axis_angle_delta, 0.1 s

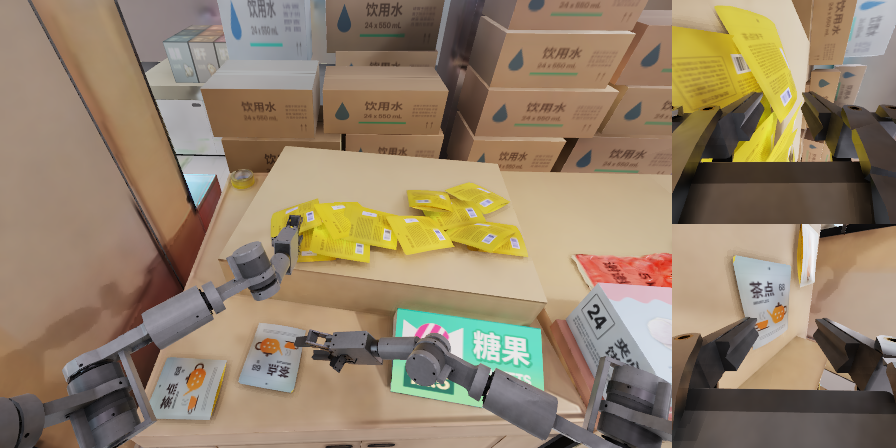R 502 74 129, 26 80 -53, 5 54 84, 63. L 807 109 272, 92 -9 -39, 39 -4 92, 44. Base. Camera 103 -1 934, 74 0 -67, 0 -100 0

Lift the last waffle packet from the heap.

right position: 0.0 0.0 0.0; rotation: 0.88 -0.46 0.13 0.1; gripper: 6.4
left position: 0.2 0.1 -0.4; rotation: 0.96 0.24 -0.10 0.4; gripper: 4.5
base: 0.0 0.0 0.0
